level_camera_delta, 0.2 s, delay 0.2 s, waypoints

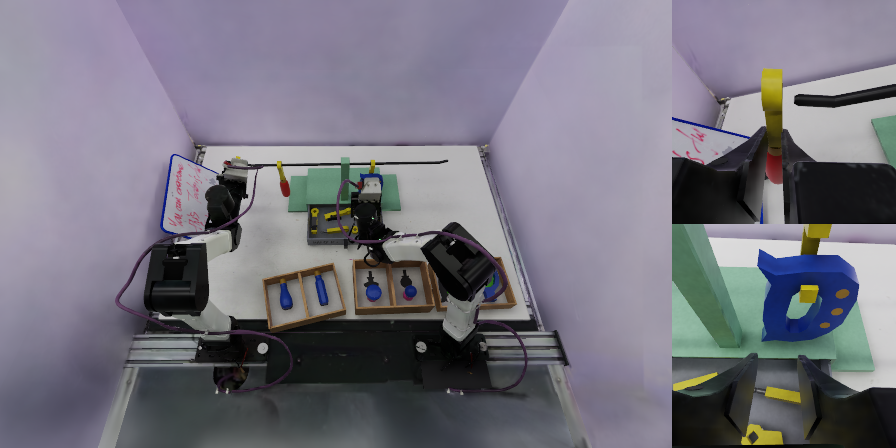R 81 836 595, 0 20 98, 100 -1 0, 34. L -310 749 640, 0 -2 100, 96 28 1, 12. Camera 950, -1 86 52, 100 1 0

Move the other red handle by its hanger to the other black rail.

R500500500500499501501 L501506497499500500488
